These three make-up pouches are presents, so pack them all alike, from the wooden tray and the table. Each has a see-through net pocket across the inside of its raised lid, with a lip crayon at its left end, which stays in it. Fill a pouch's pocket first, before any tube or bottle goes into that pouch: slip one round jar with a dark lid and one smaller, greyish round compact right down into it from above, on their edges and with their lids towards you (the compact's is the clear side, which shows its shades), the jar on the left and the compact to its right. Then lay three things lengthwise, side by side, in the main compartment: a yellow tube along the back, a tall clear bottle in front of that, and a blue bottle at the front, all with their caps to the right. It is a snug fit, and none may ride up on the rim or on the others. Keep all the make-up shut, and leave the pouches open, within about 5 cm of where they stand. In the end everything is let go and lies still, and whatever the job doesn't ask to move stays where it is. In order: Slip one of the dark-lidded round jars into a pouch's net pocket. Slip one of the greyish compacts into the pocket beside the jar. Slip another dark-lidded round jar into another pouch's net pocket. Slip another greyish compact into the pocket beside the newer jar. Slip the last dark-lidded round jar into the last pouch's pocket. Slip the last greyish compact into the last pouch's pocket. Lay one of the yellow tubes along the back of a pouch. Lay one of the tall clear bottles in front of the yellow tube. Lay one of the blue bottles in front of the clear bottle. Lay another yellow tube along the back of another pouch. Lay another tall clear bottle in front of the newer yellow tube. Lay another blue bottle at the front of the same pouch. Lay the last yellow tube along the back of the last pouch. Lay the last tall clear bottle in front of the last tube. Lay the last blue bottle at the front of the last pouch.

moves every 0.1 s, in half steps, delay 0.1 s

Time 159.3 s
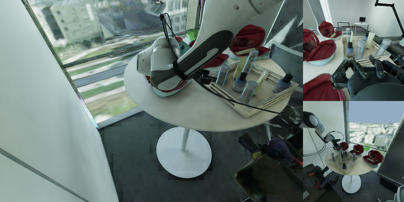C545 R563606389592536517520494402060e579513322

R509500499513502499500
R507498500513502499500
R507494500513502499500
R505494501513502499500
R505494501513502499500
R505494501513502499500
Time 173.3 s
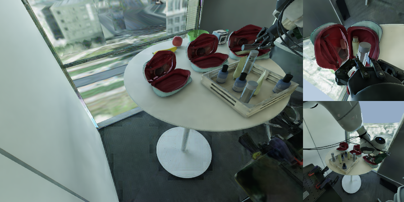C545 R650615468467586539498541409035e662498346

R499552522
R501552522
R504544528506502499490
R505538529508502498490
R503528537508500498490
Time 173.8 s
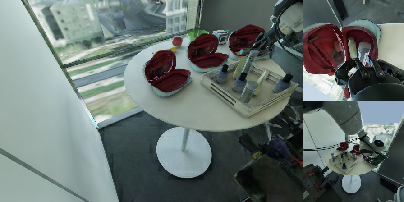C545 R649622466466586538497539408035e662501347

R502522543508500498490
R502516543508498498490
R504514544506498499490
R506514543505498497490
R507514540
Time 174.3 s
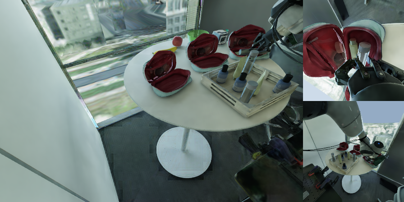C545 R649623470467586539497541409035e661503349

R505512536
R505510532
R504510528
R505512525
R505514520
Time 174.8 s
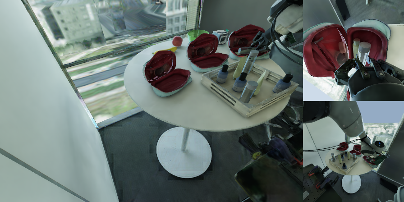C545 R649622472467585540497542409035e661505349

R506516518
R506516518502500499514
R506516518502500499510
R505514516502500499510
R503510512
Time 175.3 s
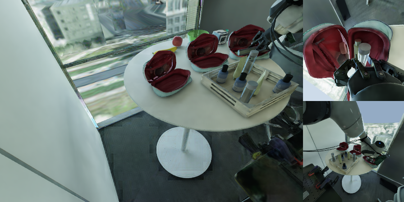C545 R649623473467585540498542409044e661506350

R501506509
R499502505
R498498504
R498496501
R499496498
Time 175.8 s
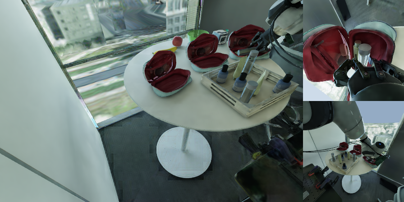C545 R649624475467585540498542409044e661508351

R501496497
R502498496
R502498496
R502500496
R502500496
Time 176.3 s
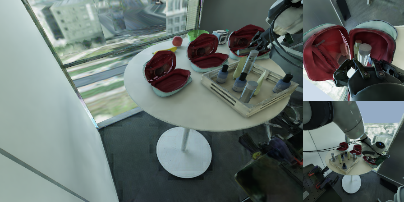C545 R650624475467585541497542409044e661508351

R502500496
R502500496
R502500496
R500500496
R500500496
R500500496
R500500496
R500500496
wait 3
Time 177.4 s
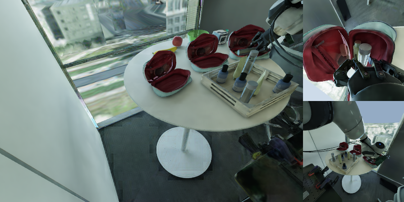C545 R650624475467585541497542409044e662508351

R499496498
R499496498
R499496498
hold
hold
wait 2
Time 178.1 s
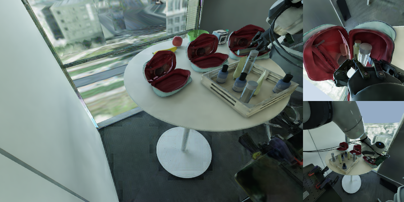C545 R649624475467585541497542409044e662507350

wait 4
R500490493
R503480485
R502454476499500498500
R502430471500500496500
R492406466498500485500
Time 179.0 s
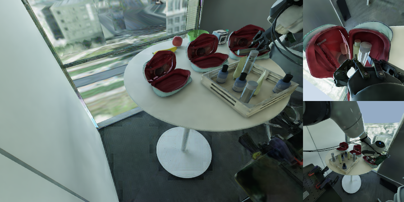C545 R650620473468585541498543410044e660503348

R480390458498502476500
R464384454493504465500
R449384451494506457500
R434396441493508453505
R427412434493508453505
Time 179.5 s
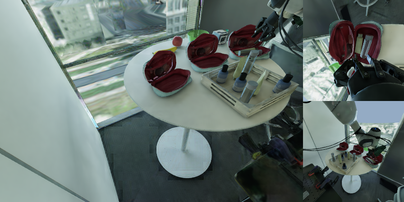C545 R644599468485591539508541409046e648488340

R427442427496510456500
R431468425496510461500
R445486433497508467500
R445494437498508469500
R442494439498506469500
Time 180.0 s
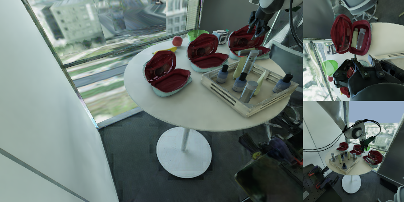C545 R630592455510592537515535408050e630478330

R443494445498506469500
R435490443498506469500
R433488444500506468500
R439486450498506469500
R436484449500506468500
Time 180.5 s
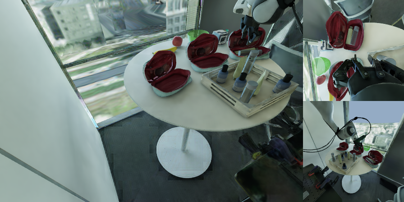C545 R618593443529589534521529407049e619475323

R434482450502506467500
R438480457503506468500
R434480455502506467500
R433480456503506466500
R435478464504506467500
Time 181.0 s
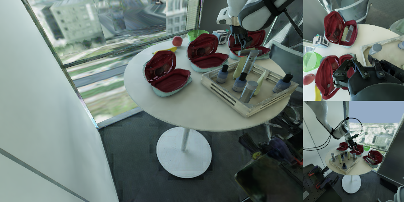C545 R606593431546583531524521405049e611475317

R429478469505504465500
R426478471505504465500
R426482480505504465500
R419486480507504464500
R415488480506504462500
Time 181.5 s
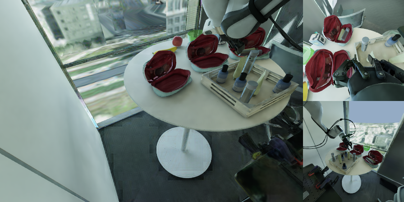C545 R595592419562574528527514405049e602477312

R417490484507504464500
R411496482507504461500
R406502481507504461500
R412504488508502465500
R413516486507502464500
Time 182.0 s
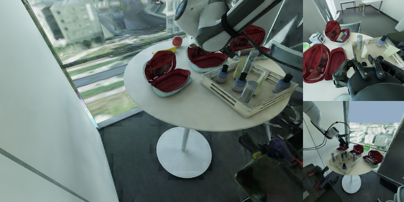C545 R584591410576559527529506404049e591485311

R418524485507504464500
R426528488506504466500
R436534489506504471500
R447538492505504476500
R457534493504504479500
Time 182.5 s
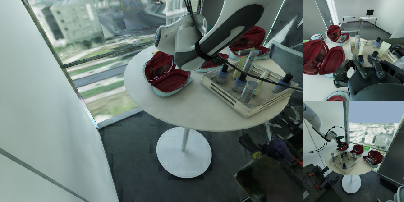C545 R576596406586542527530500405049e580498311

R462528494504504484500
R467524496506504490500
R472520495503504494500
R475518493504504495500
R477518492
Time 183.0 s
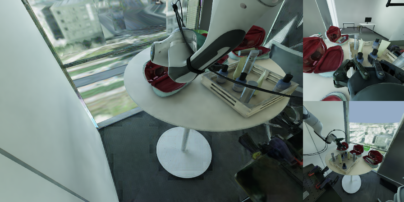C545 R575600405590535527529498404049e576505312

R479520491
R477516492
R475514493
R474510494
R474508494505504501500
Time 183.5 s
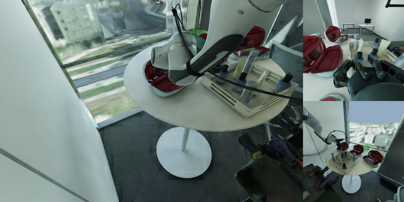C545 R576602404590534526529497404049e575507312

R474508494505504501500
R474508494505504501500
R475506496
R478504499
R487502501
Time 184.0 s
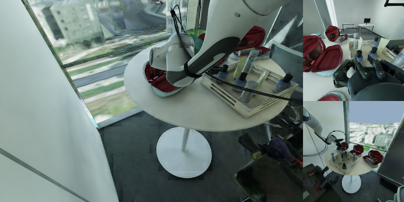C545 R573603403590534526528499404049e575508312

R495500503
R502498503
R504496502
R505496501
R504496502
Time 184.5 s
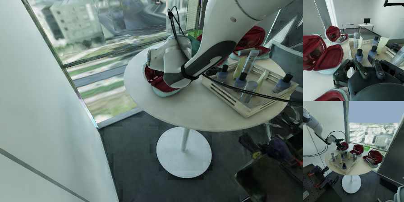C545 R572603404591534526527500404049e574510312

R503498501
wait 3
R508502502
R516504504
R530508508
R543514510
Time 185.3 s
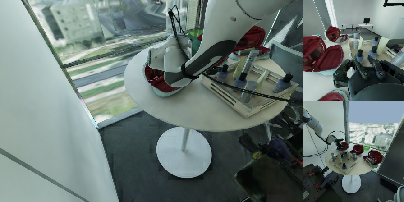C545 R574603404591533525526500404049e574510313

R537514508
R537514508
R535512508499494503500
R532512507500494504500
R526508506500494504500
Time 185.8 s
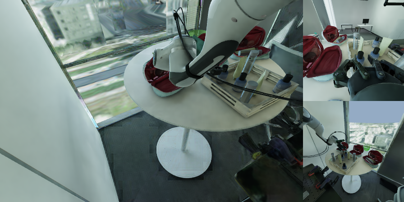C545 R580606406591533523525499403049e575510314

R525504507502494503500
R523502508501494502500
R523502508501494502500
R521502509501494502500
R519502510503492501500
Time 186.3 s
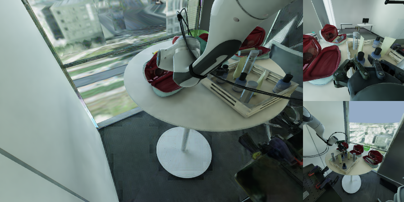C545 R583607406591534523525498403049e575509314

R518502511503492501500
R514500508503492501500
R511498507503492501500
R508496507504492502500
R507494508504494502500
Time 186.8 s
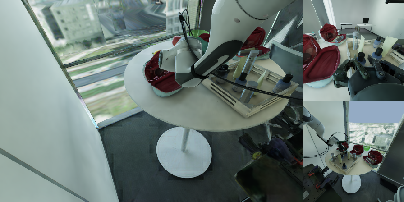C545 R584608407591534523525499403049e576509315

R507494508501494502500
R506494506501494502500
R506496503501494502500
R504498500
R503498498501498502460
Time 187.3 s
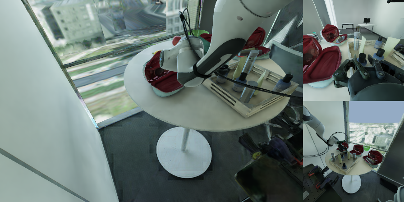C545 R585608408590534526527500404049e576507315

R500500496500500500460
R497500499500500500460
R498502501500500500465
R498502501500500500475
R499502503500500500475
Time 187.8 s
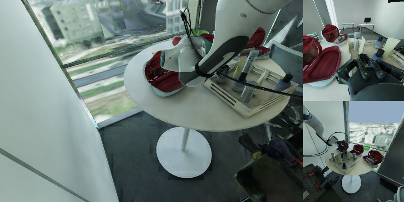C545 R585607407590534526528500404026e577505314

R499502503500500500475
R502490499
R504478495
R512452497500502507490
R522428499498504513490
R537406511494506526490
R547394521492506537490
R560394535489508545490
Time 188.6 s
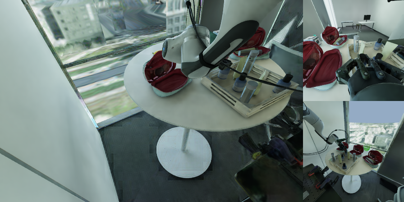C545 R588598409587542524525503403026e584496314

R566400542485508550490
R573426543485508550490
R573452538483508551490
R558478524486506540490
R555496523485504539490
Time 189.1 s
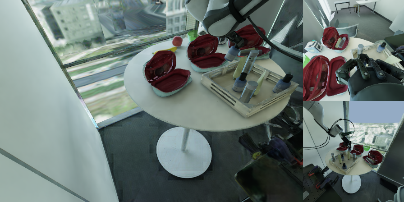C545 R601583420572567517518506402026e601480316

R555506528485504539490
R548508527487502533490
R558506536486504536490
R563502540488504539490
R554502538489502537490
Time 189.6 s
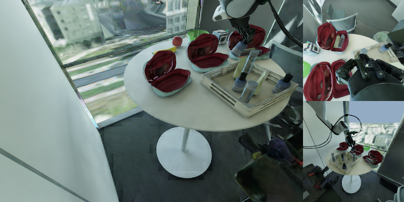C545 R613584427557581511513504401026e612475318

R560500544490502538490
R560500544489502541490
R549502541490502538490
R553500548490502538490
R554500557491502540490
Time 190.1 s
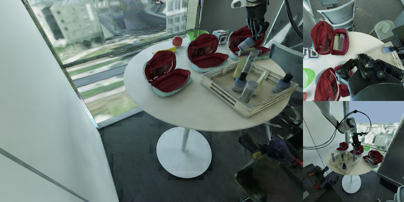C545 R627584433538592505507502400026e621474322

R544498556493500536490
R549504564493500539490
R552510569494500541490
R541516566493498536490
R544534567492500537490
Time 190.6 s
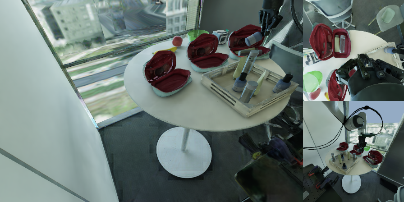C545 R639583441516599501502501400026e630476328

R541550566489500541490
R524550558490498534490
R522564561491498536490
R516574563492498537490
R507572560493496536490
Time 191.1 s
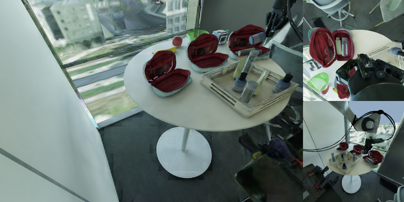C545 R648590447495600497497497400026e638484337

R513580562493496539490
R514580559493498539490
R509574555494496538490
R505572548497496532490
R498564540499494526490
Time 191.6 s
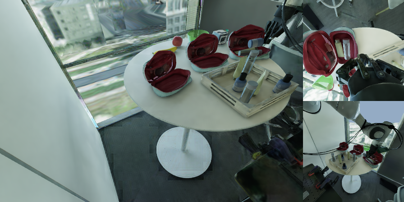C545 R653603453476597494494492401026e646496347

R490556534499492522490
R484546528499492519490
R482532524500492516490
R485528518501492513490
R486524512502490511490
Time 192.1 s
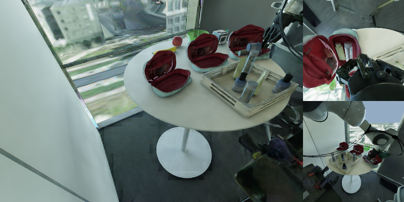C545 R655609456469595493493490401026e650503351

R489526509502490511490
R490528506502490511490
R490530506502492511490
R490528506501492509490
R488524507502492508490
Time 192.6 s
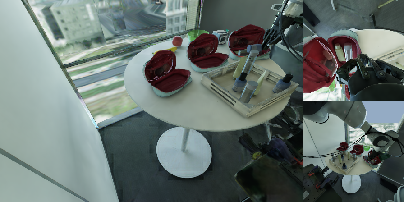C545 R656612455469595492494490401026e651505351

R485520511502492508490
R484516512502492508490
R484514512502492508490
R484514512502492508490
R484514512502492508490
R487514510502492508490
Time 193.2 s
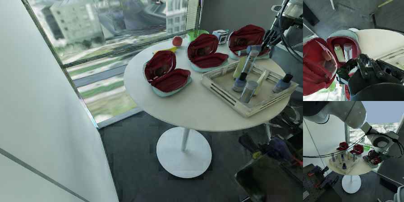C545 R655613455467594492495490401026e651506352

R492512507500494504490
R499506503
hold
R503496501
R502496499
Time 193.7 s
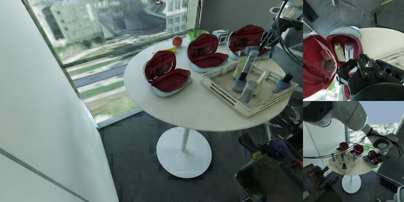C545 R654615456465593492498490400026e651509353

hold
hold
R498500497
R498500497
hold
